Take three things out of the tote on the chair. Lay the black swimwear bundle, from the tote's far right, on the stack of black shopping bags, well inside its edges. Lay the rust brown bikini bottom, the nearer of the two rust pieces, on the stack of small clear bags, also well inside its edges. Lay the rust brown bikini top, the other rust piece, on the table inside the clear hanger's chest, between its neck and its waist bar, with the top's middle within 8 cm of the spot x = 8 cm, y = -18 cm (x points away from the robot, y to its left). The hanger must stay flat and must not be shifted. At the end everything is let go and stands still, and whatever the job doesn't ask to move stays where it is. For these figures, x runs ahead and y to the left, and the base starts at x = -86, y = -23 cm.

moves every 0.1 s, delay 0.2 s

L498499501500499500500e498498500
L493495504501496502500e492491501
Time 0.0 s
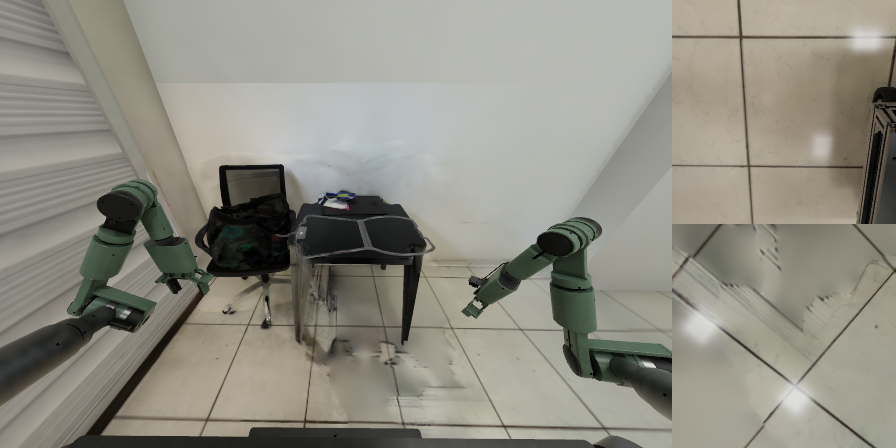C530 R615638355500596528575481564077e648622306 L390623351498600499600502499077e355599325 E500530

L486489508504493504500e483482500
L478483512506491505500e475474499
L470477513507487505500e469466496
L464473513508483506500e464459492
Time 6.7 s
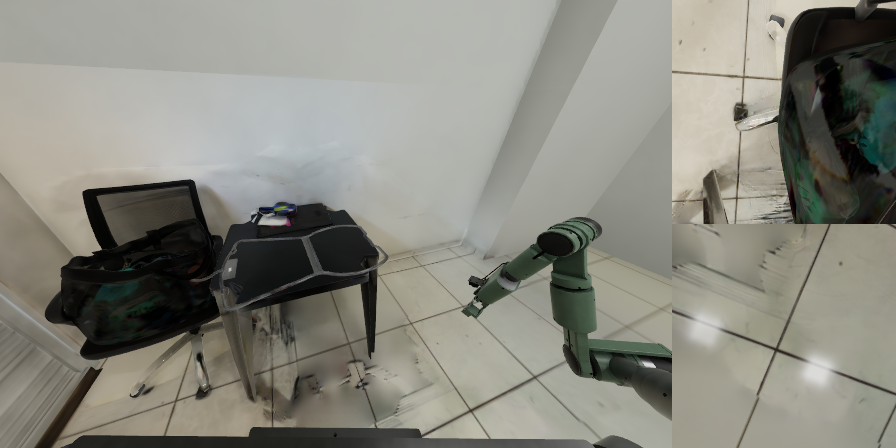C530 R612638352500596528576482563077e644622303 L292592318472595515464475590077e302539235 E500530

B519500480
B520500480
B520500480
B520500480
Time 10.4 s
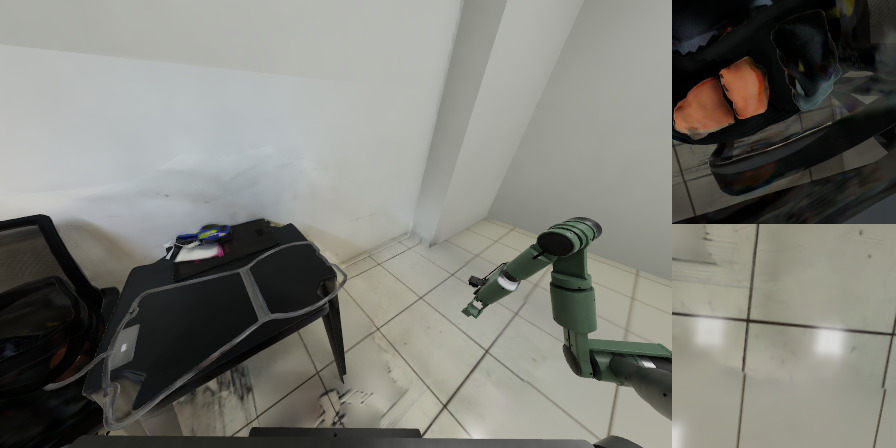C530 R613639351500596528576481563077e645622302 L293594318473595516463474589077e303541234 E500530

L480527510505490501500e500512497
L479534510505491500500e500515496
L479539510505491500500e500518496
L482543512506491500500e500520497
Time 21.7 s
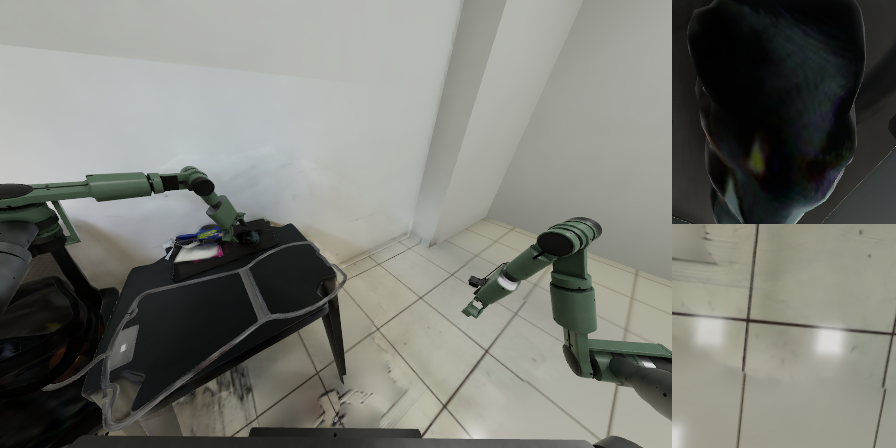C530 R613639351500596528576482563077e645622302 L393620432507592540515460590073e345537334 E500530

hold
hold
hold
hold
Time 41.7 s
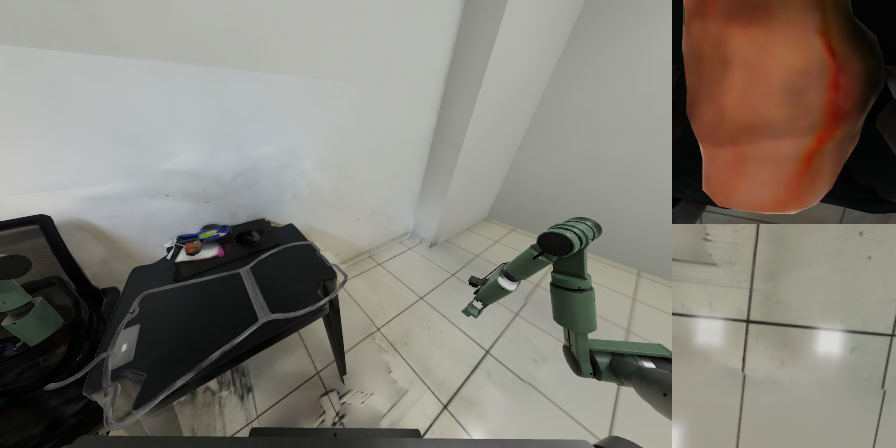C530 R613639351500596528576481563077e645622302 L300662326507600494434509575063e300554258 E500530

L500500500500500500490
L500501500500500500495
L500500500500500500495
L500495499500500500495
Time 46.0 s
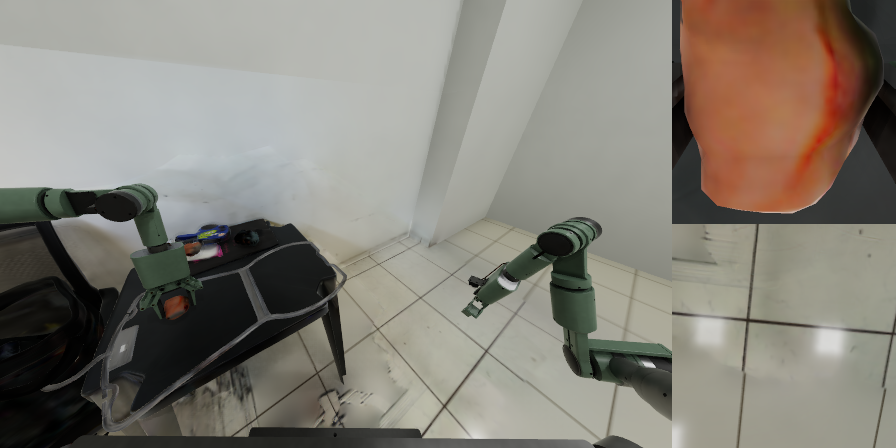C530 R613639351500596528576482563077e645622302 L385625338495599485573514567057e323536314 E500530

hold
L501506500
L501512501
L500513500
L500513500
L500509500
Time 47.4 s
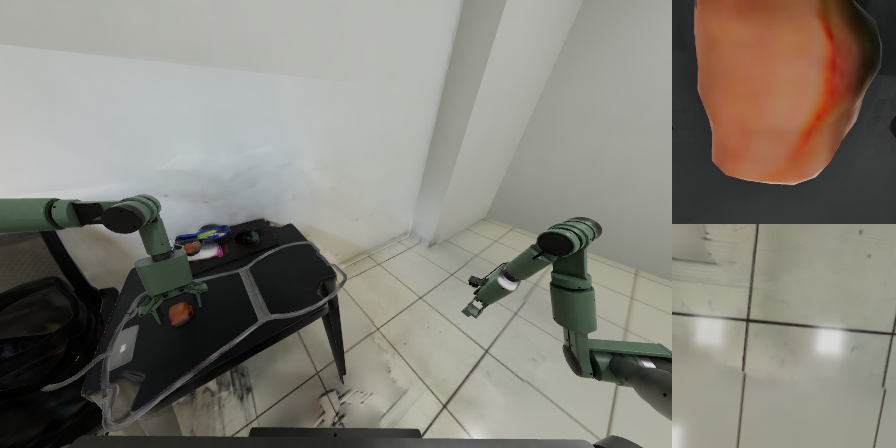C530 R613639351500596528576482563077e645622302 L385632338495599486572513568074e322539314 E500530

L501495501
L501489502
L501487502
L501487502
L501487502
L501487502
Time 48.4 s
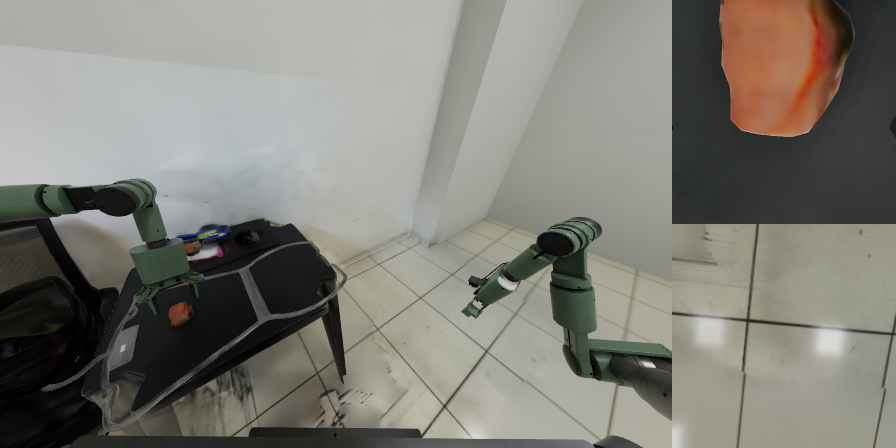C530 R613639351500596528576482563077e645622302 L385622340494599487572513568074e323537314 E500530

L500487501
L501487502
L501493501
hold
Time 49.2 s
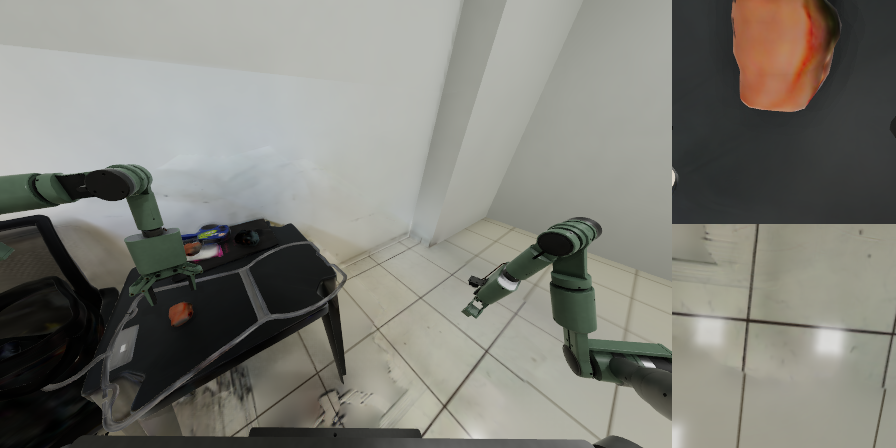C530 R613639351500596528576482563077e645622302 L385615341494599486572513568074e324536315 E500530

hold
hold
hold
hold
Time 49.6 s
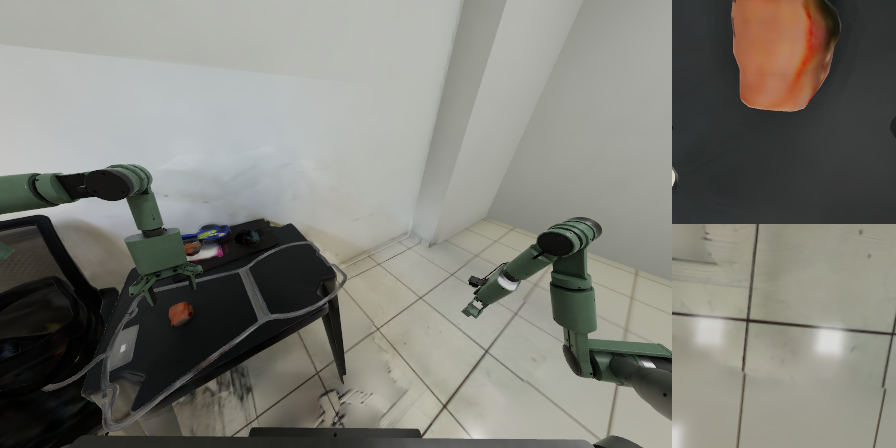C530 R613639351500596528576482563077e645622302 L386615341494599486572513568074e324536315 E500530

hold
hold
hold
hold
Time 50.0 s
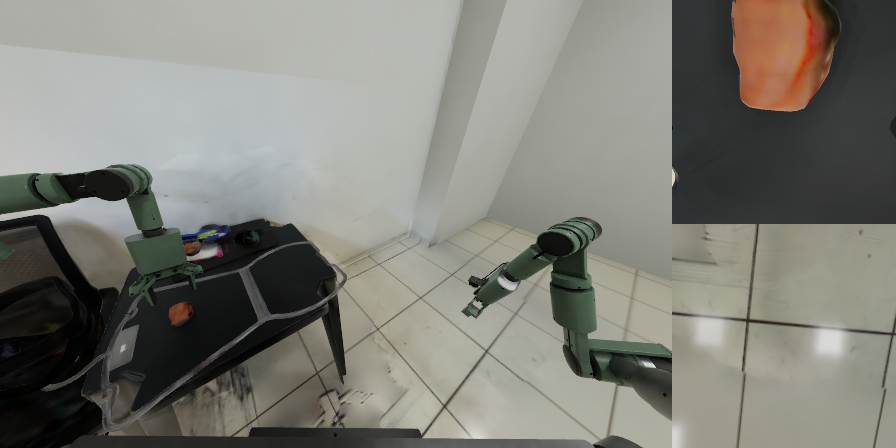C530 R613639351500596528576482563077e645622302 L386615341494599486572513568074e324536315 E500530

done
